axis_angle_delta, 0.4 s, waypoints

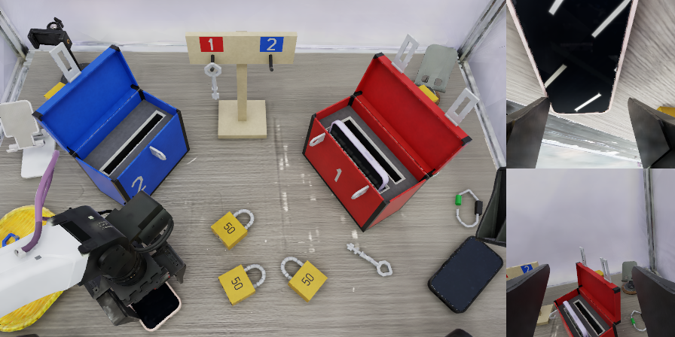R 172 -315 377, 89 -12 44, -2 -97 -22, 87. L 131 160 28, 2 -1 -100, 65 -76 2, 86. Camera 5 0 720, 48 -2 -88, -1 -100 2

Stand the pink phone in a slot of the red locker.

right position: 0.0 0.0 0.0
left position: -0.6 0.5 -0.6; rotation: 0.57 0.82 -0.01 1.9; gripper: 8.7
